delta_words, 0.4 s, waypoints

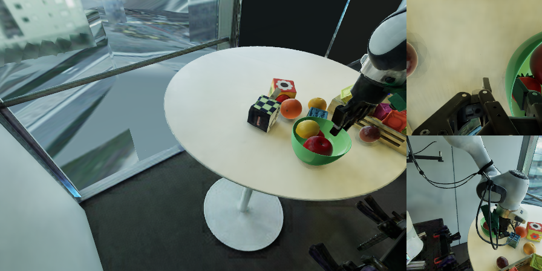R 396 436 439, -15 99 -7, -90 -17 -40, 31. Camera 506, 0 72 69, 100 0 0

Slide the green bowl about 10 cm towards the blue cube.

R right 9 up 50 away 4 tipaway 0 close 1
